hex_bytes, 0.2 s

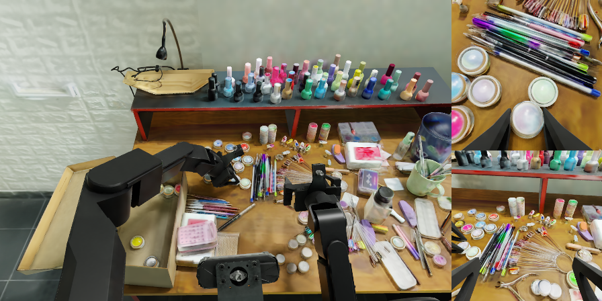R 202 696 507, -9 32 94, 99 -1 10, 99. L 12 826 612, 61 77 18, 29 -1 -96, 33. Camera 855, -1 75 66, 100 2 0

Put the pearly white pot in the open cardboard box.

8008008008008008000398508356618527FC791FFF
